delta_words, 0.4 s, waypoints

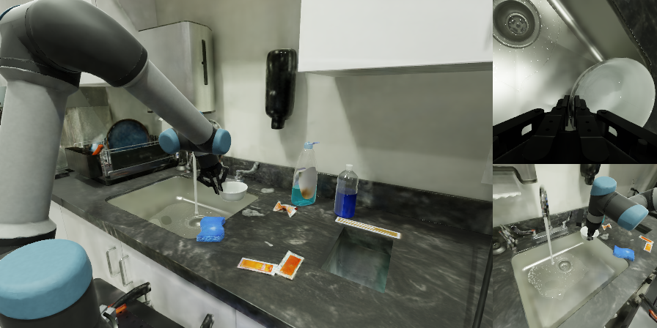R -111 360 878, 26 96 5, 94 -27 20, 6. Camera 413, 0 28 96, 100 1 0

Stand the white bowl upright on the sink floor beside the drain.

R left 61 down 145 away 31 tipaway 0 close 6
